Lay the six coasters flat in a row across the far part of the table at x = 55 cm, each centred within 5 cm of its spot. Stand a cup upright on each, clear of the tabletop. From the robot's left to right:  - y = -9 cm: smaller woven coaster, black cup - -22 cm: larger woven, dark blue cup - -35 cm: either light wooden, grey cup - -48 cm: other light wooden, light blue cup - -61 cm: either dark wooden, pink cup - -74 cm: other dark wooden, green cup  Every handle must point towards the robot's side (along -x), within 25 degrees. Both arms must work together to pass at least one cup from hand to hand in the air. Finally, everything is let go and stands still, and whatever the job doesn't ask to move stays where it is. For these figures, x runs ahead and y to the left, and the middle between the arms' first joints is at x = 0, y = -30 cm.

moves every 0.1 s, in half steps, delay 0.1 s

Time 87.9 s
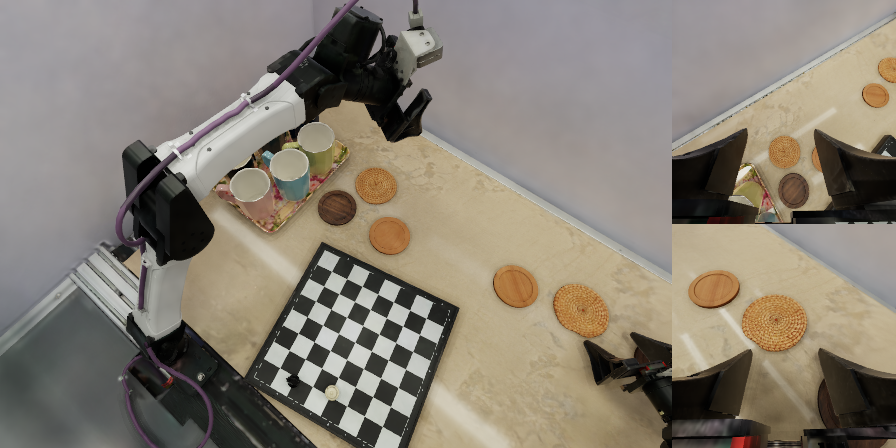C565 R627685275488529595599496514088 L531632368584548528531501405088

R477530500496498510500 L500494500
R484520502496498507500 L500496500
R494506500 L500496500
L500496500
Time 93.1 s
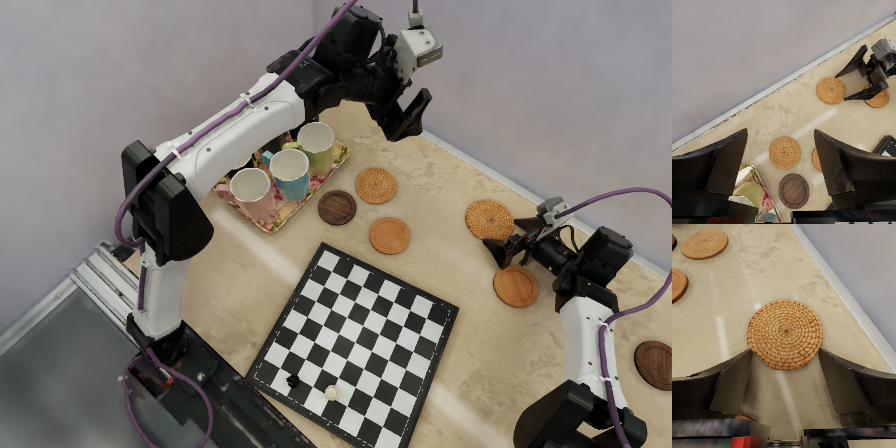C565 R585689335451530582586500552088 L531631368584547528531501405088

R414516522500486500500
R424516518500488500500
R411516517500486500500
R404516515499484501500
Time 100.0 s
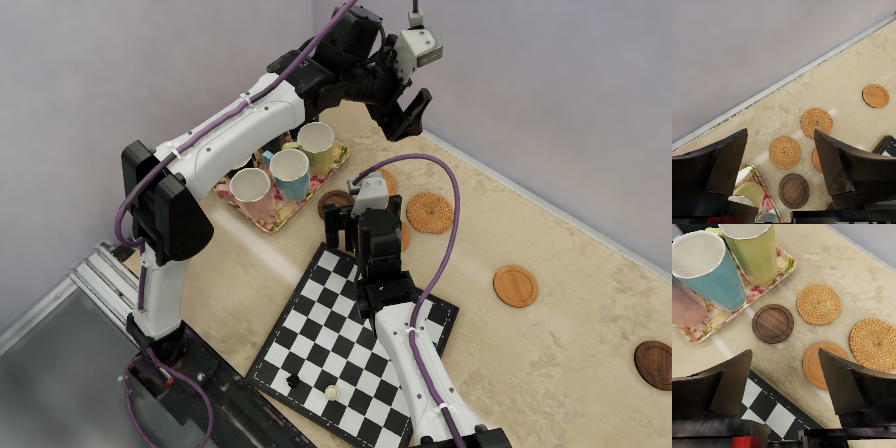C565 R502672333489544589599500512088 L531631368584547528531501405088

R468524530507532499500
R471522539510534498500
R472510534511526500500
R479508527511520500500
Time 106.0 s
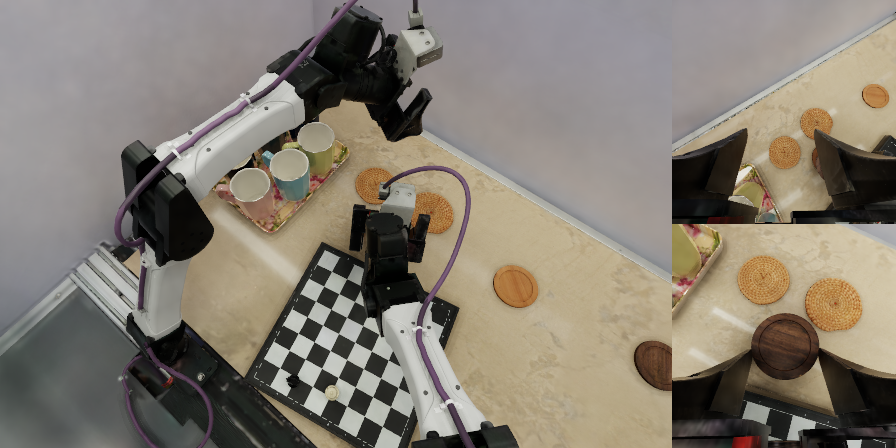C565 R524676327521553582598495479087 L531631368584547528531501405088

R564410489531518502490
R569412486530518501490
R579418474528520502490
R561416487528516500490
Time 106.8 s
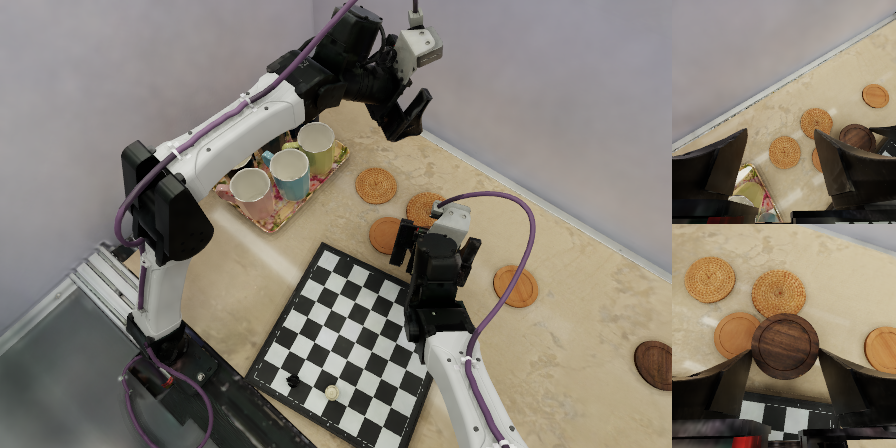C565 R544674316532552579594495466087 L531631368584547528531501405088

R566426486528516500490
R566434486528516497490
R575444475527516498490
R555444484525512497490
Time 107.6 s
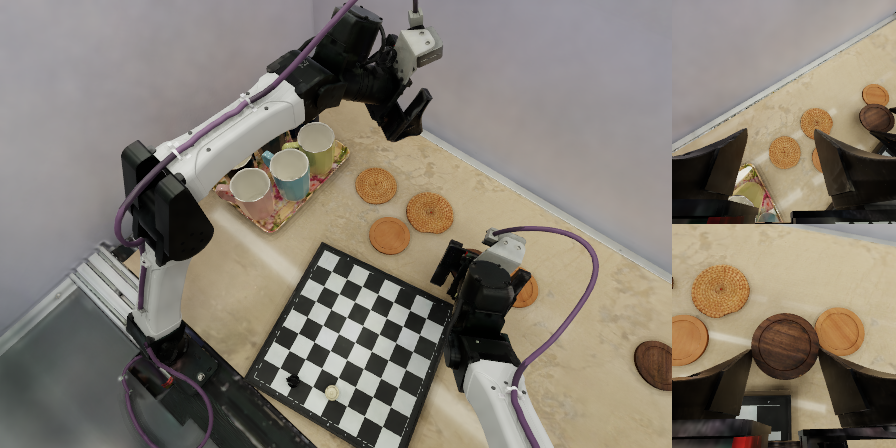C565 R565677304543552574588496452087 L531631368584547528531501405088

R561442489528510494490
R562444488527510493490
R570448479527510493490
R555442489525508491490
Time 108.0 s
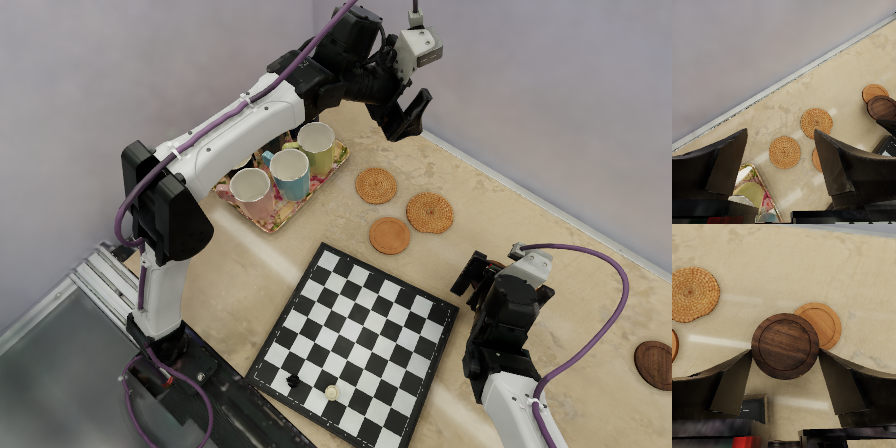C565 R575679299548552571584496446087 L531631368584547528531501405088

R563442487525510491490
R564442489525510488490
R571446482525510488490
R556446491524506490490
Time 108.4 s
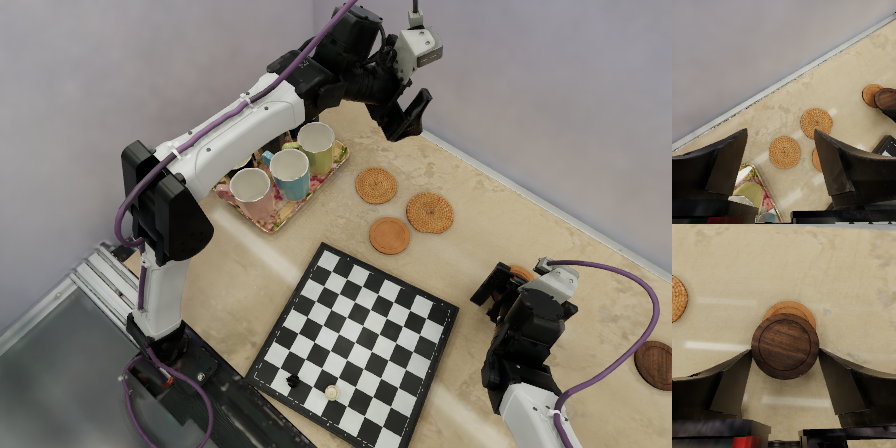C565 R584681294553551568580497440087 L531631368584547528531501405088

R566448486522508488490
R566450486522508488490
R575458481521510487490
R556460488520506488490
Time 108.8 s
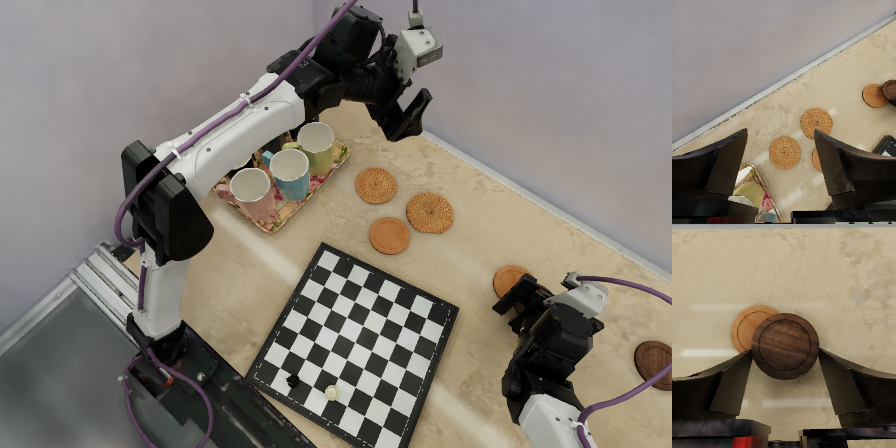C565 R595682288557550565576498435087 L531631368584547528531501405088

R562466485518508487490
R559474488518506487490
R558480487517506488490
R552486489514506489490
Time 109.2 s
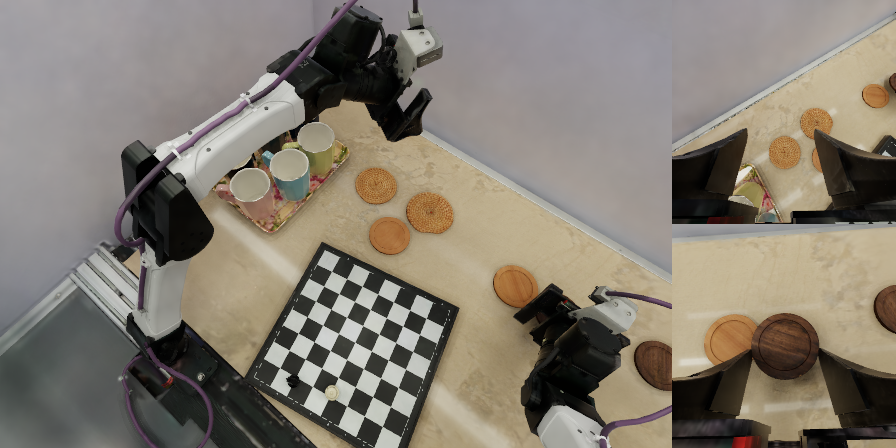C565 R604681284562548563572499430087 L531631368584547528531501405088

R542488494513504490490
R531492500513502490490
R525492503513500490490
R520492505513500490490
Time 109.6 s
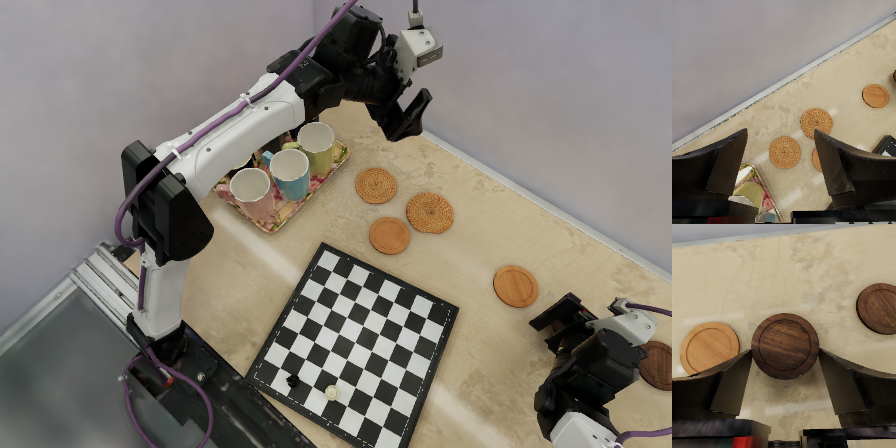C565 R610683280564547560569499427087 L531631368584547528531501405088

R520492505511500489490
R521490504511500489490
R523488503511502489490
R523488503511502489490
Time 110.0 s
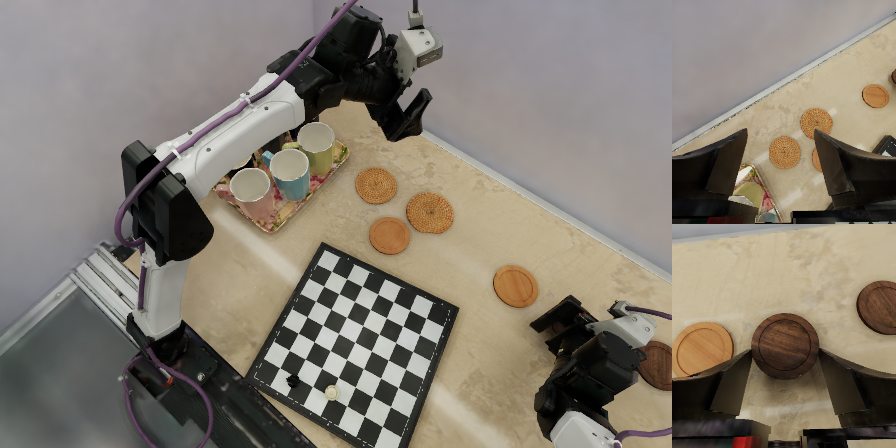C565 R612686280565548560568499427087 L531631368584547528531501405088

R518486504511500489490
R514484505510500490490
R511482508510498490490
R509478511510498490490
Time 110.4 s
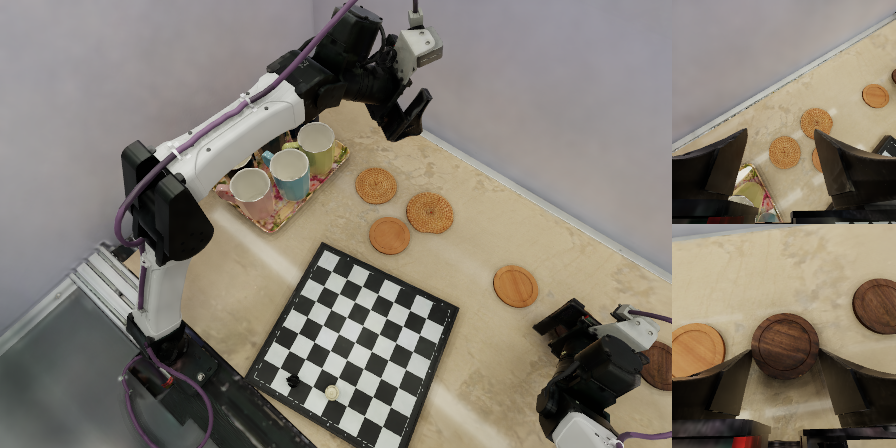C565 R613687279565547559568499426087 L531631368584547528531501405088

R507478513510498490490
R507478513511498489490
R509478511513498490490
R507480510511500491490
R506482508510500493490
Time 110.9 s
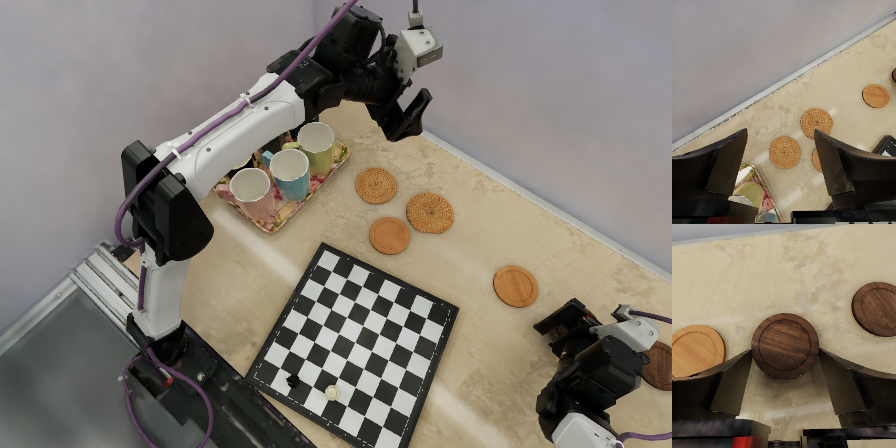C565 R613686279566545560568499427087 L531631368584547528531501405088

R504484507506500494490
R504490504
R501496501
hold
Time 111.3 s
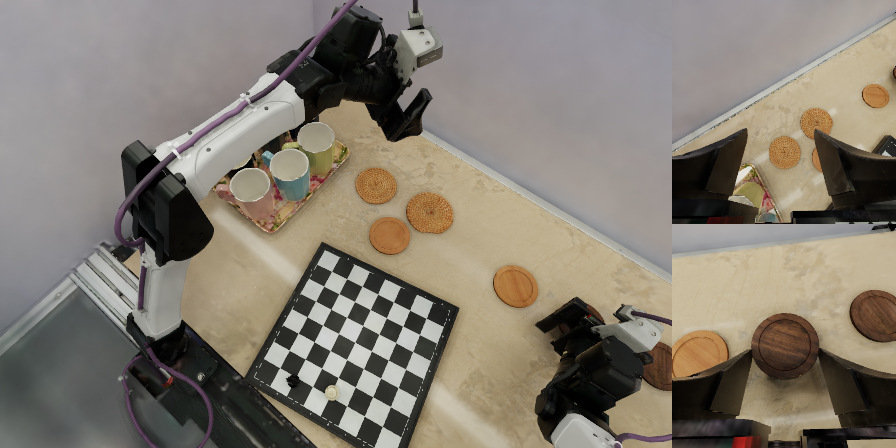C565 R614684280567541562568499427087 L531631368584547528531501405088

hold
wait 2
R499512499 L488520480500510500500
R499522499 L478542462499518501500
R499524499 L477538461500518500500
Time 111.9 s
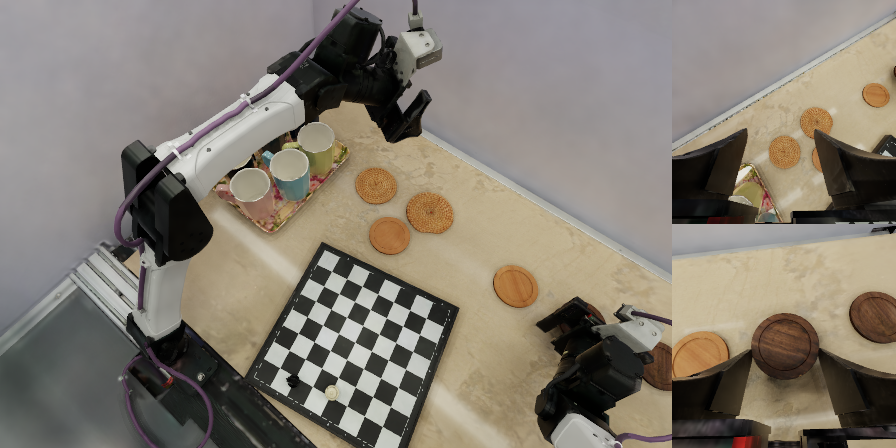C565 R614684280567541562568499427087 L530636366583550525529500404088

R499524499 L478524459504524496500
R500518500 L481508459510528490500
R503512503 L477512452510532490500
R503508503 L474524447510534490500
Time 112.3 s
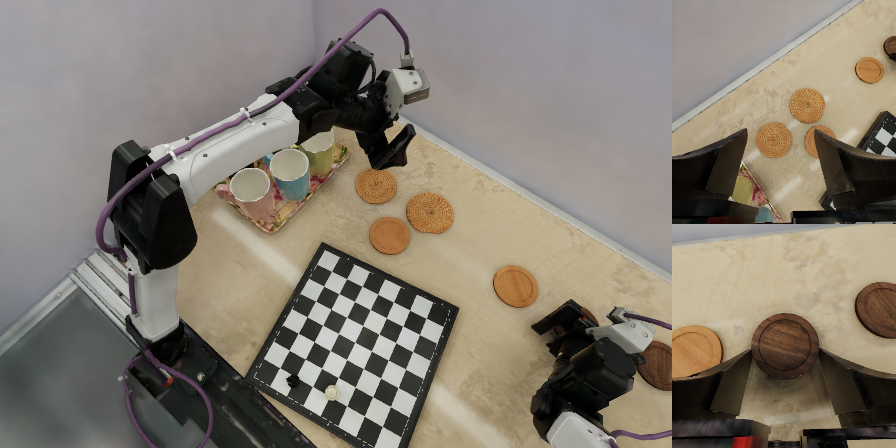C565 R614689280566543561568499427087 L526646357583553514518498402088

R501504501 L474530449508536489500
L471532452507534490500
R499502501501500499514 L474536455507534490500
L475540454507534490500
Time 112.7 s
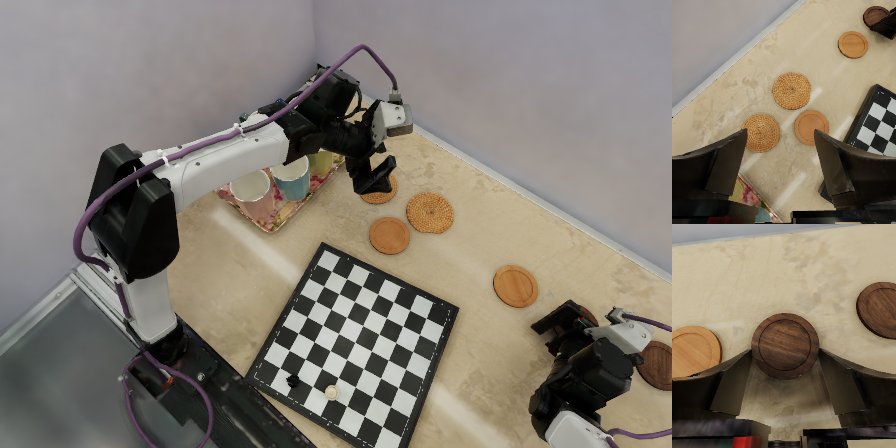C565 R614689280567542562568499427087 L521655349585553502504497400088

L478540454507534490500
L483546455507534490500
L485550458507534490500
L485552461507532490500
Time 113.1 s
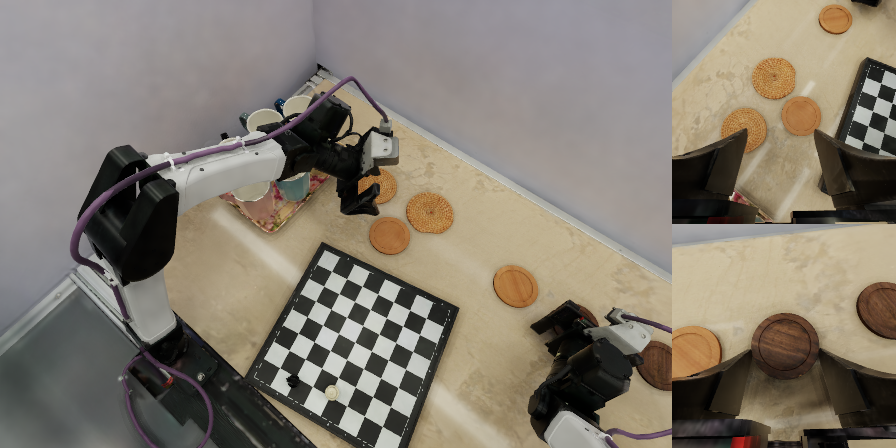C565 R614689280567541562568499427088 L517665341584553490490498401088

L490562462504530490500
L494572463503528491500
L498578467500526494500
R489476486 L504586473499522496500
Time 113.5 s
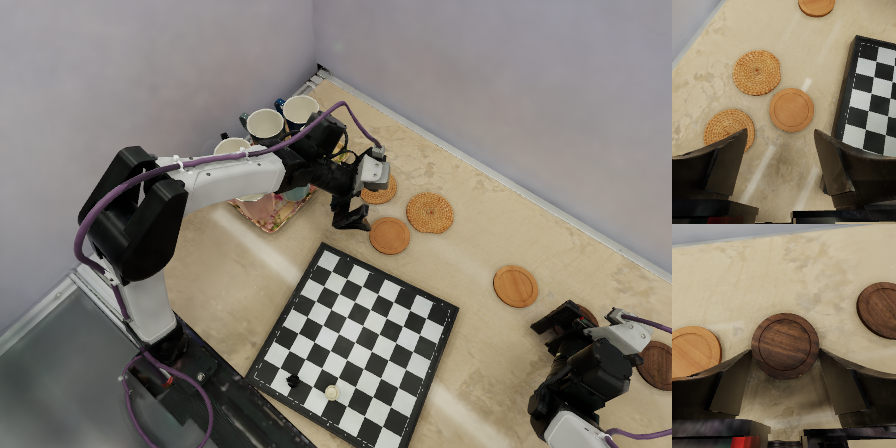C565 R614689280567541562568499427088 L516672337584552483478502402088

R477450475 L508588480497516497500
R477450475 L507566482494510497500
R471432475499498501500 L510554484496508496500
R472426483 L511544483496508496500
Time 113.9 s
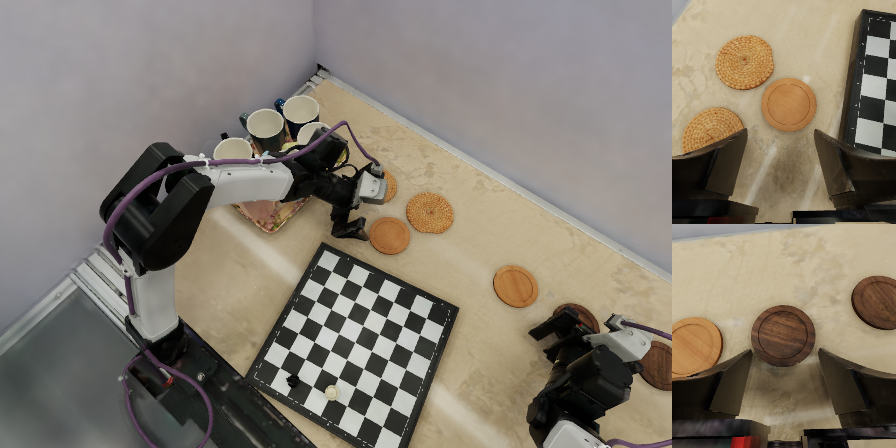C565 R612686277567542562568499427088 L516682336583552480475503403088

R466432481499496501500 L511544483494508497500
R466440483 L508546480493506499500
R465454491497492503500 L504540479492506500500
R465466493496490504500 L501530482492506500500
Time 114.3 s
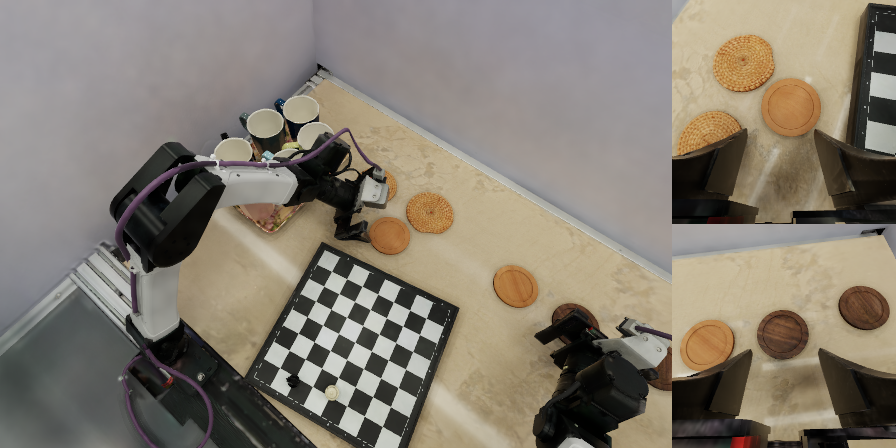C565 R609677274567541562569499427088 L518685336583552480474505404088

R465472496496490504500 L500526483492506500500
R466472498496490504500 L497526483492504500500
R466470500497490503500 L497524483490504502500
R466468500499488501500 L497524483490504502500
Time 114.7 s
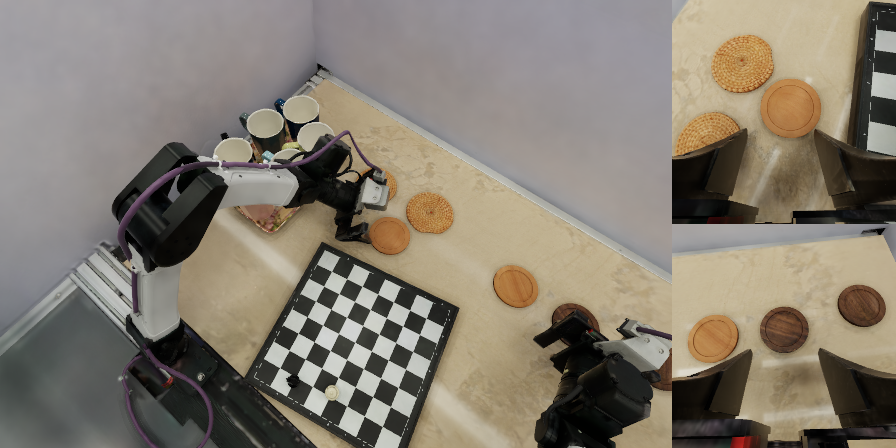C565 R607676273565543563570499429088 L518685336584551480474505404088

R466468500499488501500 L497524483490504502500
R469470500500490503500 L497516486492504500500
R475474503500492503500 L498506490
R477478503500492503500 L500498494
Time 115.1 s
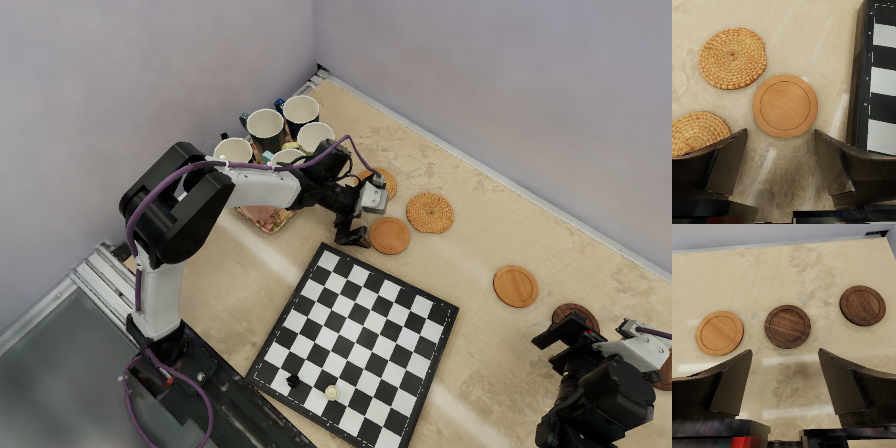C565 R605674272563544564572499430088 L518688334583551476472501404088

R480482503500494503500
R482480504
R483478503
R486478506
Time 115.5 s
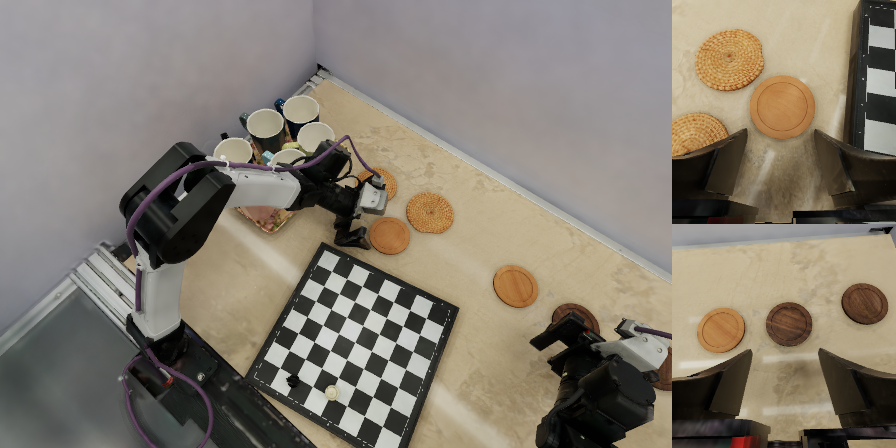C565 R603673272562545565573499431088 L518688334583550476471501404088

R492484503
R496496501
hold
hold
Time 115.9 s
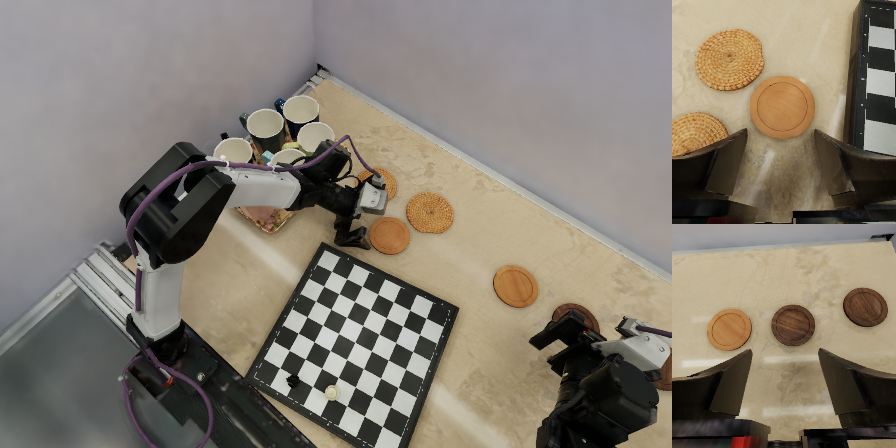C565 R602671273561544566574499433088 L518688334583550476472500404088

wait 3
L501506499
L504514496
L513518493
L523522491
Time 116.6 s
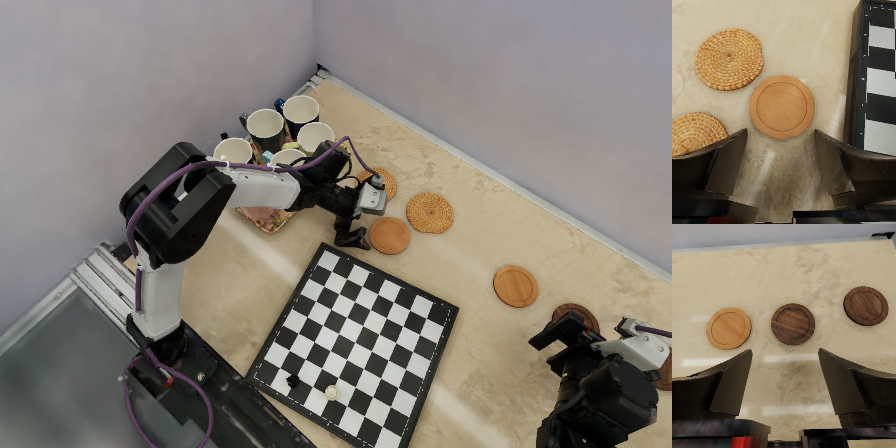C565 R602671273561545566574499433088 L518688333583550476472501404088

L530524490
L532528490
L532528493500498506500
L534528494501498507500
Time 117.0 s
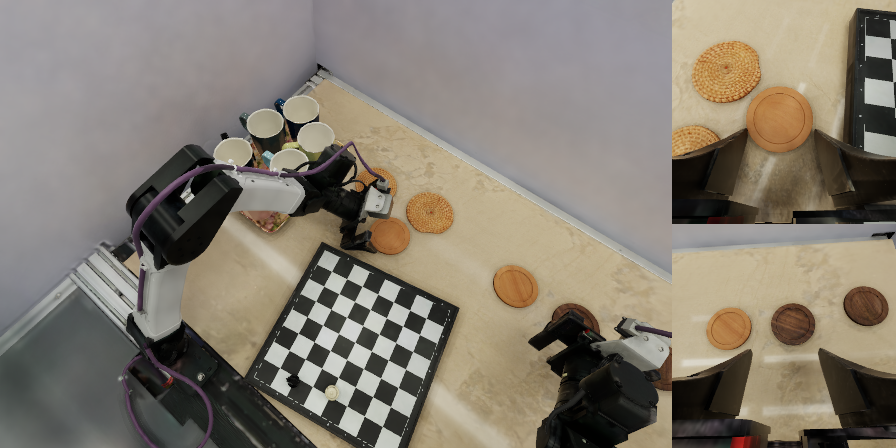C565 R602671273561545566574499433088 L522688331585546474470501405088

L525518500502496510500
L514508505503496511500
L504508510503494511500
L502508513504494510500
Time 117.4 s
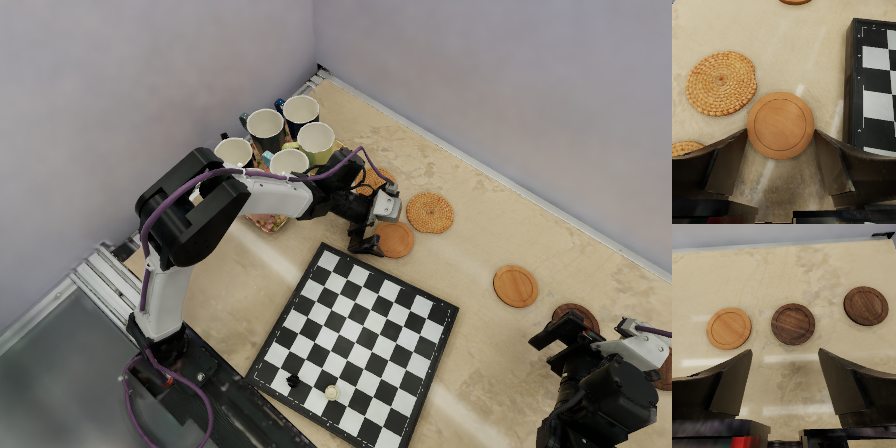C565 R602671273561545566574499433088 L525689329584547473469501405088

L502508513503494508480
L502508513503494508480
L500508514503494508481
L500508514503494508481
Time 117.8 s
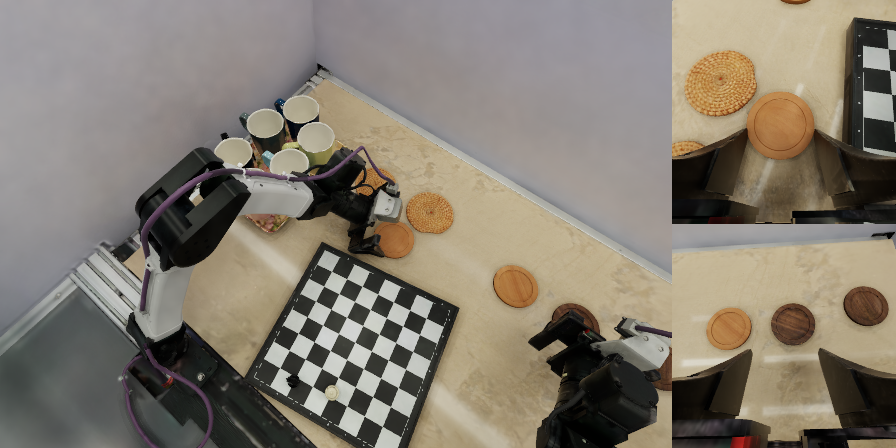C565 R602671273561545566574499433088 L525688329584547473469500405088

L500508511504496507481
L492480511503496506490
L485450510
L499420504
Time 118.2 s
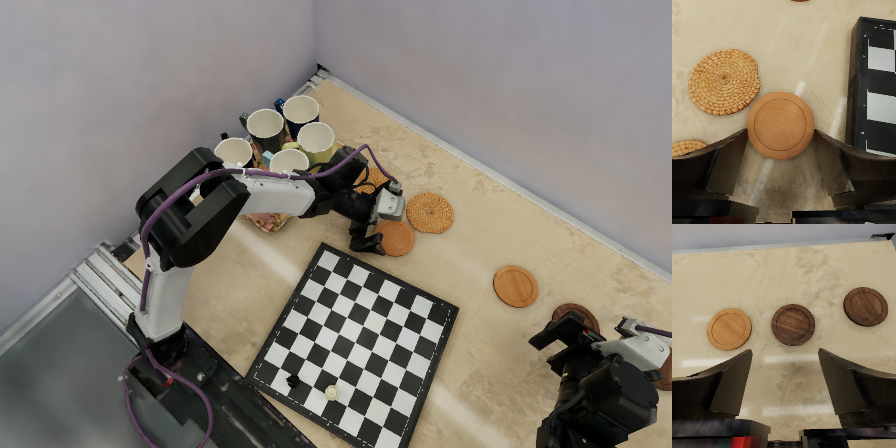C565 R602671273561544566574499433088 L526688330583550475471500404088

L514390500
L555370492506498494490
L587364482507496490490
L601390471504496490490
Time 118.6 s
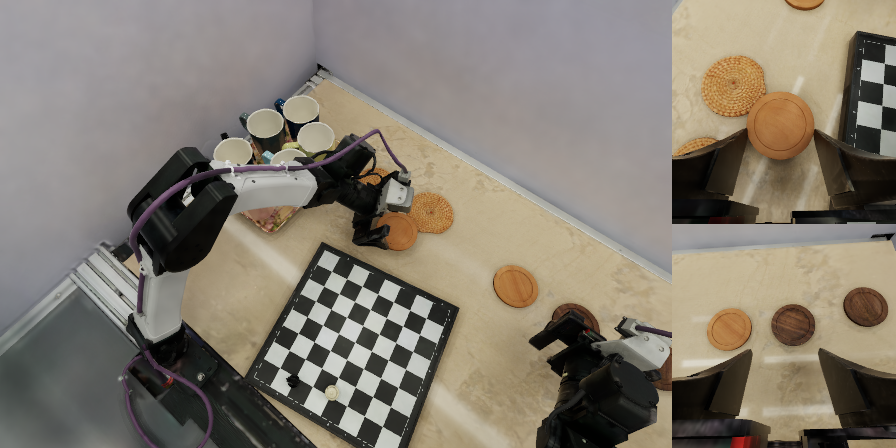C565 R602671273561544566574499433088 L531677330581553477473500404088

L599422468500494492490
L583450481499492493490
L579488488496490496490
L580514489496490499490
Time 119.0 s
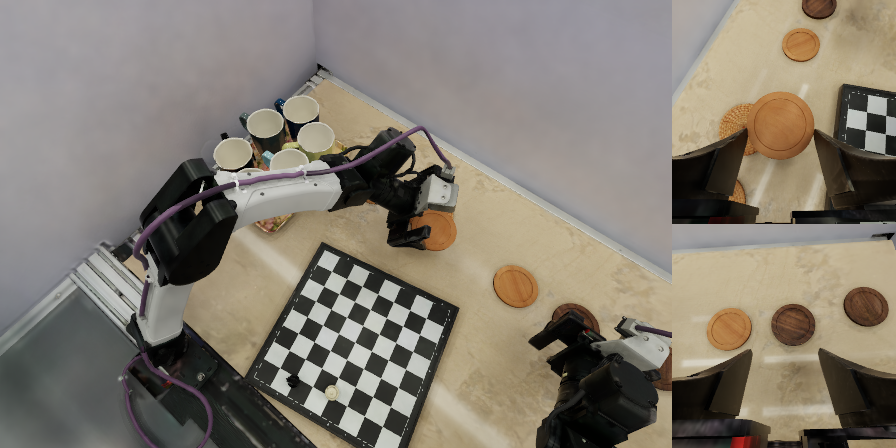C565 R602671273561544566574499433088 L545668325583551479474503403088

L579520488496492499490
L576522488497494494490
L566518492500494492490
L558514498500494489490
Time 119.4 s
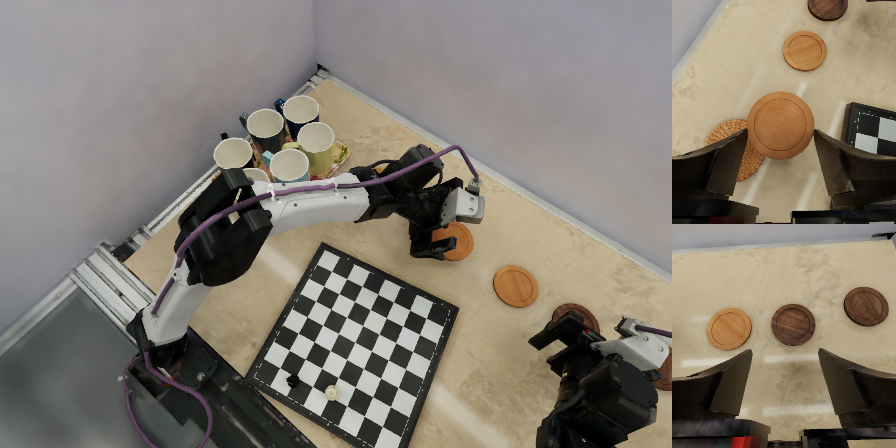C565 R602671273561544566574499433088 L555676322581555480477498403088

L554506502503494486490
L548490505504496484490
L544482507505498483490
L538478509505500480490
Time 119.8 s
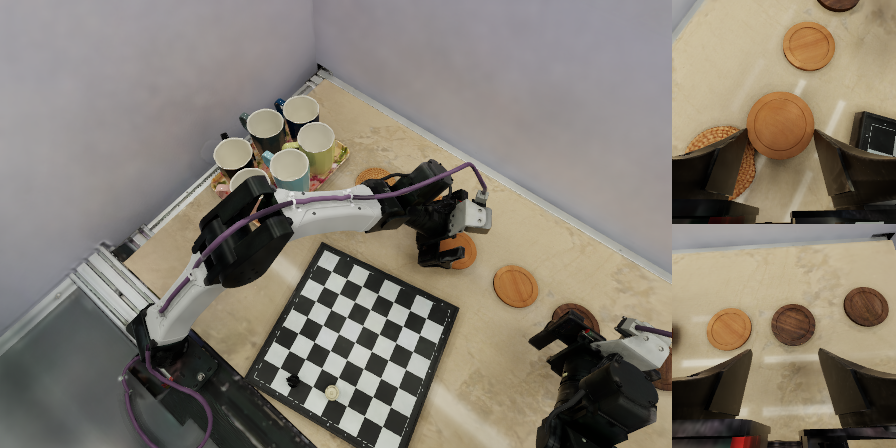C565 R602671273561544566574499433088 L558683320580557482480497402088

L535480509505500480490
L531486508504502482490
L528490505504502484490
L528490502504502484490
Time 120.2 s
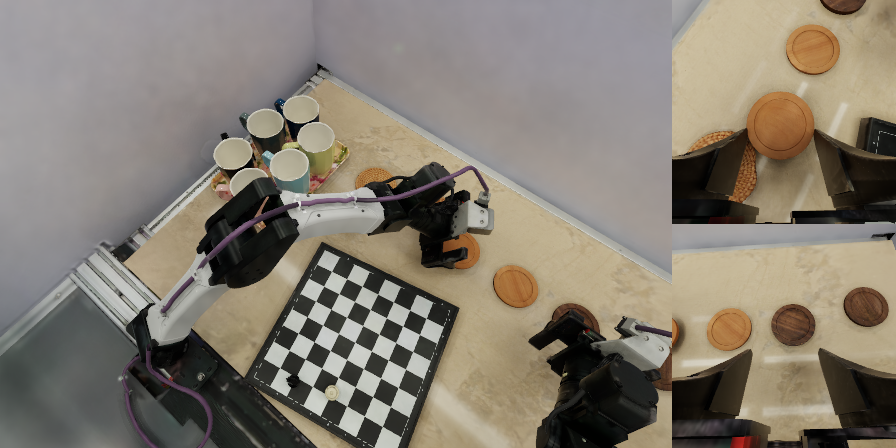C565 R602671273561544566574499433088 L560685321581556483480498402088

L528488502504502484490
L530480504504502484490
L527476504503502483490
L526472505503502483490
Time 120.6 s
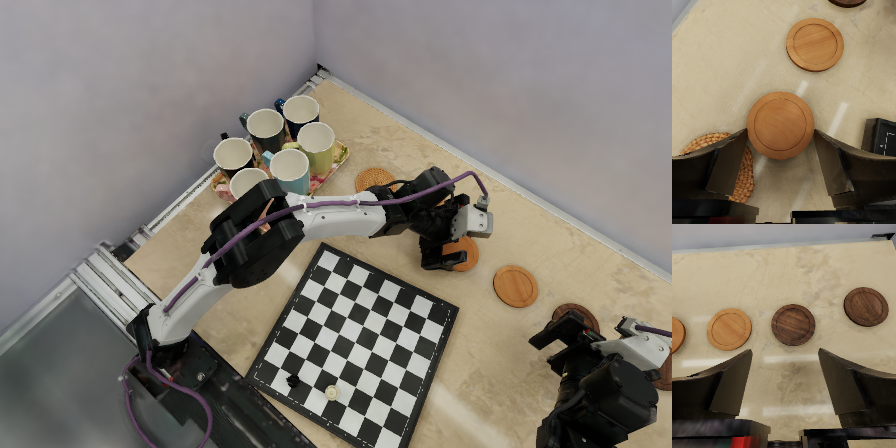C565 R602671273561544566574499433088 L560687321581556483481498402088

L526468505503502483490
L524468504504502484490
L523470505504502484490
L521472504504502484490
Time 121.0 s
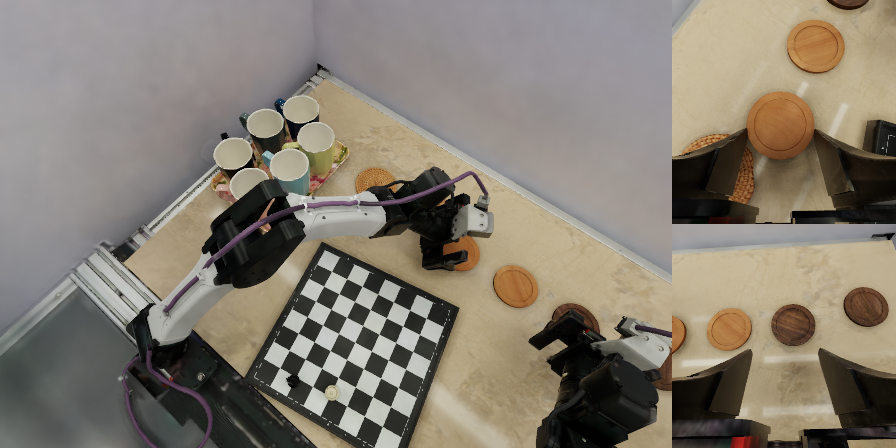C565 R602671273561544566574499433088 L561686321582555483481499402088

L517476503504504487490
L511482500501504490490
L506488497
L503492497
